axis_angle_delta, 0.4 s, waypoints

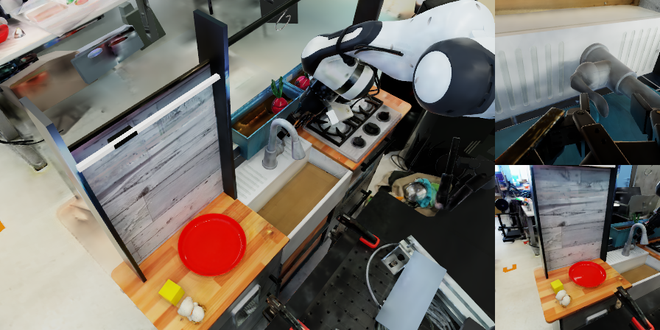R 662 -272 106, 27 50 -82, -12 87 48, 45. Camera 219 348 916, 43 -44 -79, -72 -70 0

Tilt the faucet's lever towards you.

position: 0.3 -0.4 0.1; rotation: -0.98 -0.20 -0.05 0.6; gripper: 4.5
